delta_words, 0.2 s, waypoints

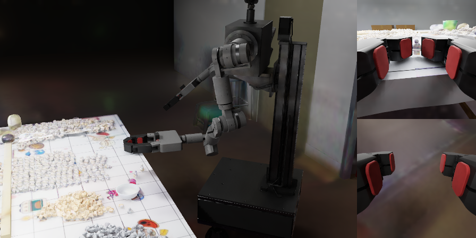R -65 895 2747, -68 68 29, 35 -5 94, 106. L -276 828 1880, -98 1 -21, -21 6 98, 3. Base. Head 52 37. Camera 855, 0 34 94, 100 0 0

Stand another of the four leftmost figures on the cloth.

R right 0 tipaway 0 L left 2 tipaway 0 close 3 E499500
